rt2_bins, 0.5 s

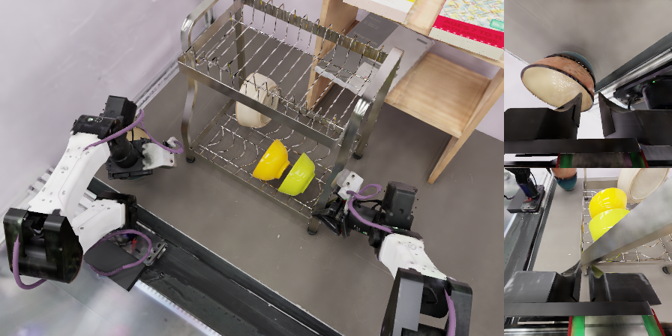R 258 -71 107, 1 95 -30, 100 -2 -2, 13. L 117 387 88, 24 8 -97, -77 -59 -24, 31. Camera -165 -161 984, 43 27 -86, 53 -85 0

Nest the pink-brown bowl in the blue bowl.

0 128 128 128 128 128 128 255 126 127 148 127 129 128 158
